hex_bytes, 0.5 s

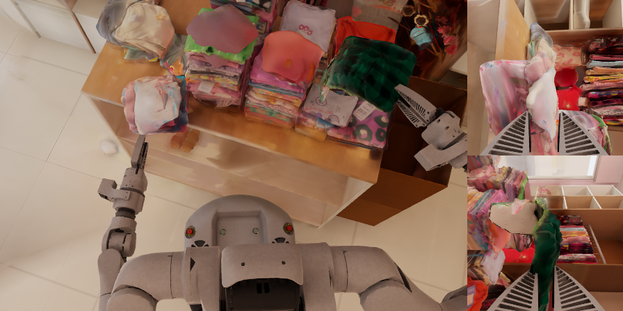R 433 925 512, -60 3 80, -2 -100 3, 18. L -289 1207 483, 10 16 98, 2 -99 16, 40. Camera 1365, 0 94 34, 100 0 0

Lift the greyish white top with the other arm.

800800800800800800FFF7FF82AA3C78F7FB7F9A85
